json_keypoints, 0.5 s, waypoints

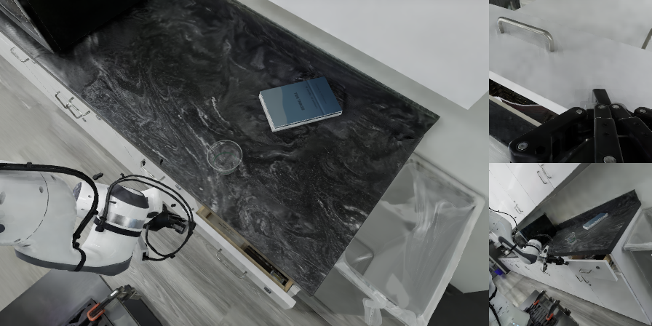R 476 73 -66, 45 -43 -78, -5 86 -50, 0. Camera 397 -214 843, 33 31 -89, 69 -73 0
{"arm": {"points": [422.6, 124.1, 28.5, 477.0, 64.2, -60.7, 475.9, 81.5, -70.7]}}

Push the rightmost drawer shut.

{"arm": {"points": [442.6, 125.7, 25.4, 500.3, 69.6, -64.2, 499.3, 87.2, -73.6]}}
